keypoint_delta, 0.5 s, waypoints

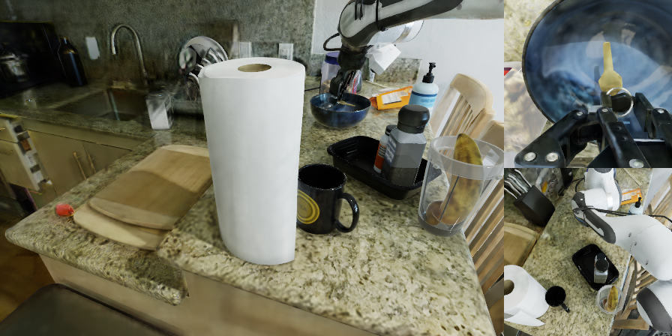R 252 295 876, -13 95 28, -62 14 -77, 29. Camera 373, -1 53 85, 100 2 0

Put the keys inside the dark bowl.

R499501502482504478518496522
